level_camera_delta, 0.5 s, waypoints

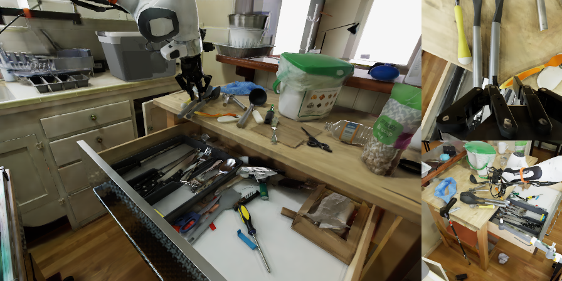R -42 235 783, 14 96 25, 94 -5 -33, 31. Camera 310, 2 47 88, 100 -5 0

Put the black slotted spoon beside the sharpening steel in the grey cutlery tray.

R514503572508507503499
